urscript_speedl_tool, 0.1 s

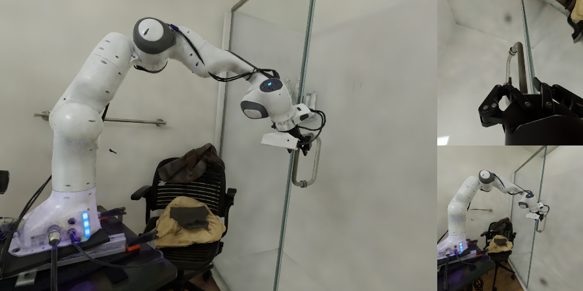R 333 116 904, 52 67 53, -71 0 70, 61. Camera 518, 1 12 99, 100 -7 0

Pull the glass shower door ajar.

speedl(in_tool([0.008, -0.001, 0.007, 0.06, -0.01, 0.06]), a=5)
rq_move(193)
